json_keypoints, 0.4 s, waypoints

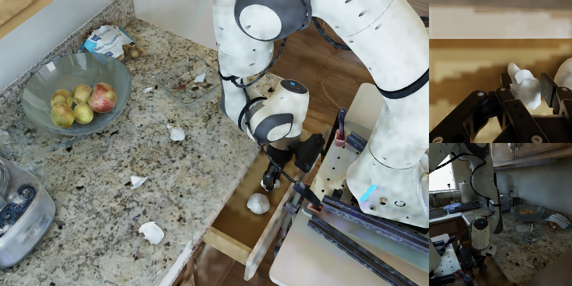R 242 -2 -139, -4 19 -98, 4 98 18, 39. Camera 83 660 946, 28 -52 -80, -88 -47 0
{"arm": {"points": [247.2, -23.9, -21.6, 241.1, -30.6, -144.8, 243.2, 27.4, -133.9]}}

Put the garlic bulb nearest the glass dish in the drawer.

{"arm": {"points": [243.8, -22.8, -18.9, 240.0, -35.3, -143.8, 241.9, 36.8, -129.4]}}
